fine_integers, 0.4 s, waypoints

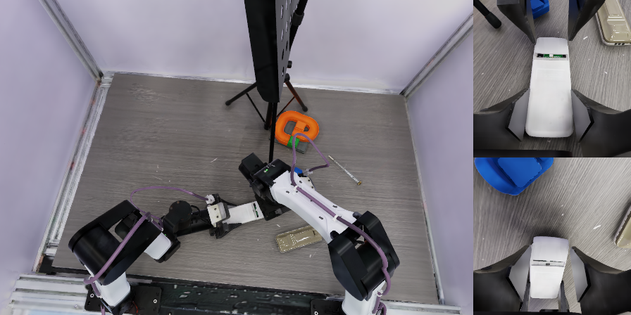R 281 -76 34, 10 -24 -96, -90 -43 1, 52. L 247 17 26, 34 -91 -23, -94 -35 0, 54. Camera 61 6 892, 40 2 -92, 7 -100 1
28072,-7605,3354,25099,-15878,3272,5213,24738,1674,2558,16644,-11511,13166,5444

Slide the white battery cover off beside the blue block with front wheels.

27855,-7703,4885,25506,-18042,234,7958,24390,1918,1982,16839,-11514,12890,1459
